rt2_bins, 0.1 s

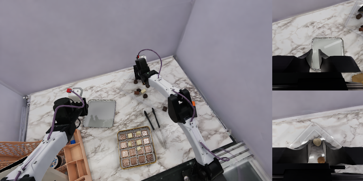R 671 -233 24, 78 -12 -62, -15 -99 0, 43. L 516 169 96, 80 -29 -53, -35 -94 0, 26. Camera 125 -10 756, 50 -17 -85, -34 -94 -1

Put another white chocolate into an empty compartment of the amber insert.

0 128 128 128 128 128 128 255 128 128 128 128 128 128 177
